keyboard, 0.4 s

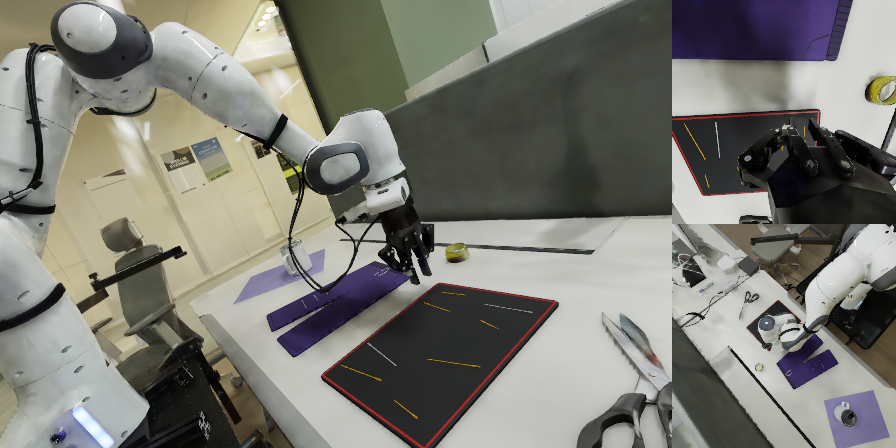R 68 300 675, 2 100 2, 87 -3 49, 30. Camera 353, -8 20 98, 93 37 0

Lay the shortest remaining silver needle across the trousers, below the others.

> d59 f9 s93 q3 x1
